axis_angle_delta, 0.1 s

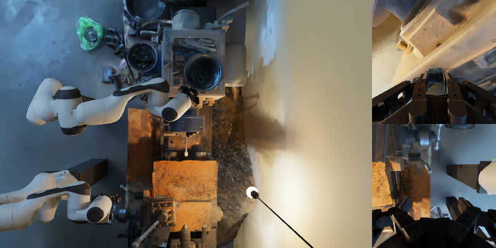R 321 -253 309, -5 1 -100, -100 1 5, 85. L 775 309 330, 37 39 -84, -72 70 1, 25. Camera 689 141 1981, 3 0 -100, 100 1 3

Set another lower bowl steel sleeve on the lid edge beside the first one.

left position: 0.1 -0.2 -0.1; rotation: -0.65 0.50 -0.57 0.4; gripper: 0.0
